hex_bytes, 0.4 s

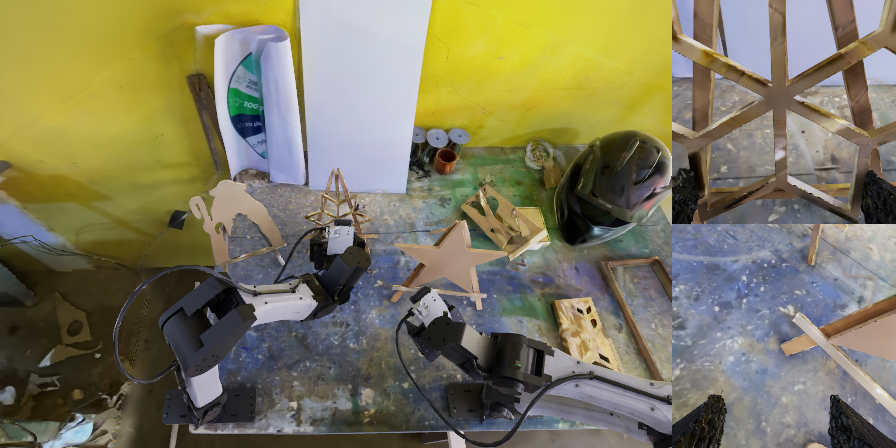R 161 815 255, -38 66 64, 78 -14 61, 53. L -8 843 462, 0 37 93, 100 6 -2, 80. Camera 955, -1 86 51, 100 1 0

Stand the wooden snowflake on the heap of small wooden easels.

8008008008008008006DB80A8088088037FC80C491
